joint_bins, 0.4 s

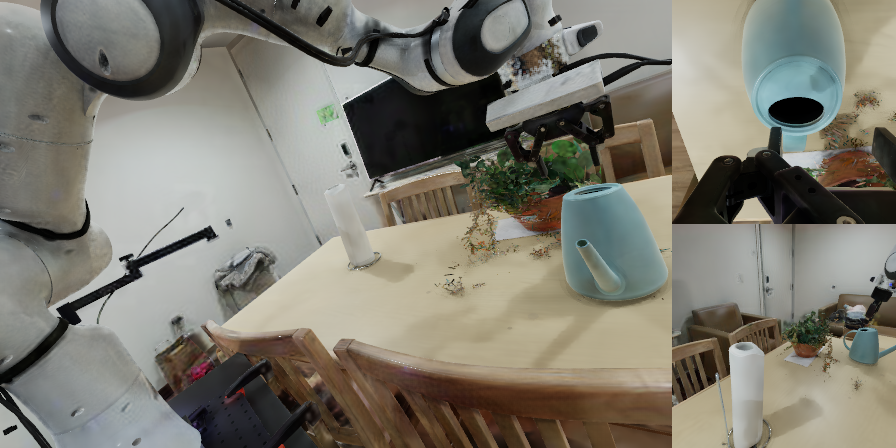R joints -41 47 24 -78 -12 134 -35, 737 -291 218, 25 4 -97, -24 97 -2, 65. Camera 138 -547 410, 48 85 -22, 75 -52 -40

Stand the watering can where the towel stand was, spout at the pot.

128 131 129 133 127 124 126 198
